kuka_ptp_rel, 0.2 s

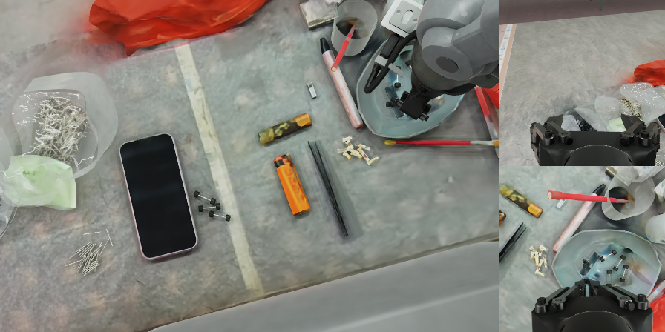R joints 52 53 -142 110 108 -20 6, 330 -300 44, 0 0 -100, 69 -72 0, 7. L joints 117 -70 -71 -136 -24 34 31, 291 331 220, 77 -21 -60, -25 -97 2, 89. Camera 110 -20 1092, 19 -5 -98, -26 -97 0

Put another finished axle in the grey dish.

R: PTP_REL {A1 -0.28, A2 -0.18, A3 -0.74, A4 -1.21, A5 -1.05, A6 0.48, A7 -1.28}
R: GRIP(0.0)
